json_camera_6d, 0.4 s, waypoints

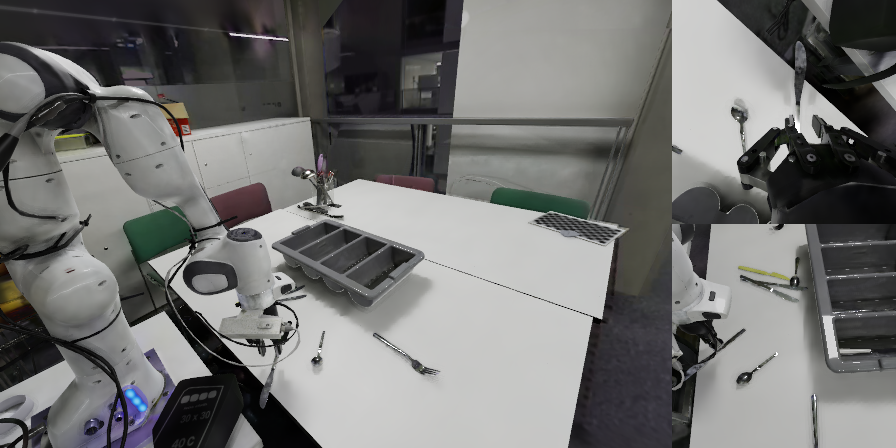R -170 329 747, 7 90 42, -99 4 10, 34. Camera 650, -7 -90 -42
{"arm": {"position": [-0.170, 0.329, 0.747], "rotation": [-0.072, 0.425, -0.903, -0.995, 0.037, 0.097], "gripper": 0.034}}

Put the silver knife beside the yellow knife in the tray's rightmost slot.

{"arm": {"position": [-0.164, 0.368, 0.768], "rotation": [-0.072, 0.425, -0.902, -0.995, 0.037, 0.097], "gripper": 0.035}}
